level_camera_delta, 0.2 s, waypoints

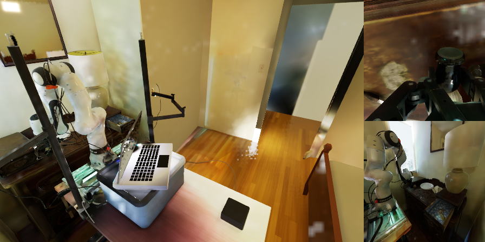R -1019 824 1027, -22 96 14, -66 -5 -75, 35. Camera 856, 0 47 88, 100 0 0

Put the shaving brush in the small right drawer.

R515465551504497493465
